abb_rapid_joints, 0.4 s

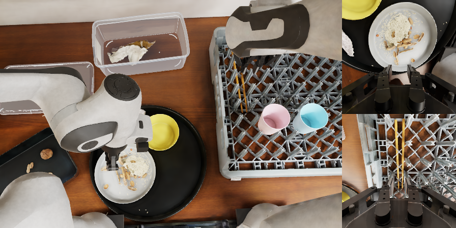R joints 12 2 -10 -142 1 139 -42, 448 -230 153, -9 0 -100, -2 -100 0, 26. L joints -75 -35 67 -172 53 123 -21, 208 190 101, -20 25 -95, -98 -10 18, 33. Camera 24 28 889, 37 -2 -93, -5 -100 0
T_ROB_R: MoveAbsJ [11.9,1.8,-9.6,-142.3,0.8,139.1,-42.4], vmax, fine, tool0;
T_ROB_R: g_MoveTo 25.7;
T_ROB_L: MoveAbsJ [-75.3,-35.4,66.6,-172.1,53.1,122.5,-20.7], vmax, fine, tool0;
T_ROB_L: g_MoveTo 32.6;

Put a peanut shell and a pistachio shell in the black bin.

T_ROB_R: g_MoveTo 25.9;
T_ROB_L: MoveAbsJ [-86.0,-17.5,82.8,-175.2,64.4,147.8,-25.0], vmax, fine, tool0;
T_ROB_L: g_MoveTo 39.6;
